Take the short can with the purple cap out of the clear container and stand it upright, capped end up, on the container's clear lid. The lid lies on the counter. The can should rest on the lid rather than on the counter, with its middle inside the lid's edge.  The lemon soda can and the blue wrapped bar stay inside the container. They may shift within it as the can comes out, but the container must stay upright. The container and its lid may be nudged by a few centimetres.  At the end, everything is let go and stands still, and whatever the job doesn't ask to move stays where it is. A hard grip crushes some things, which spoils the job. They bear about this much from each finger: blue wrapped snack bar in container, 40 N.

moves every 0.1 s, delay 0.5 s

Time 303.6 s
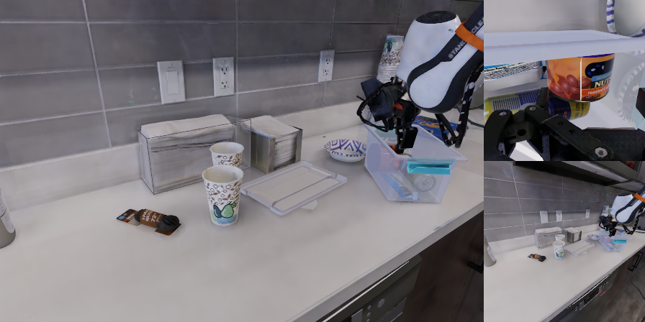C524 R606575452512591541505459591089e615454332

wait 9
R500507499499499501500
R499515500
R499523504498499501500
R498529508497499501500
R497530512497499502500
R497528516497499502500
R497520516
R497518515
R497516513
R497513510
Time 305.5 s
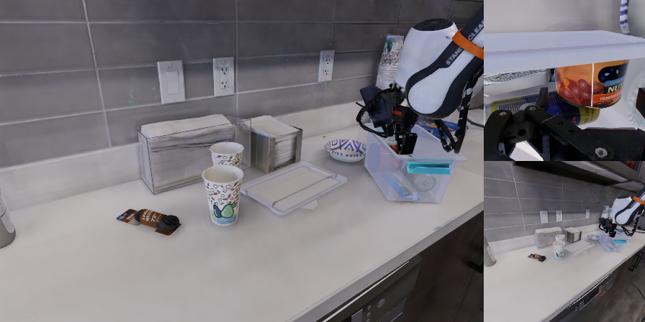C524 R606582452512592537505462592089e615457335

R498512510499498501500
R498513508
R498513507498498501500
R498514506498498501500
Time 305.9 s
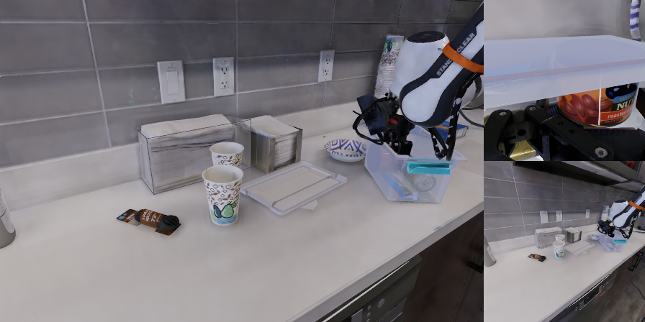C524 R606587454512593536505463593089e615460339

R499515506498498501500
R499514505498499502500
R499513505498499502500
R499511504498498502500
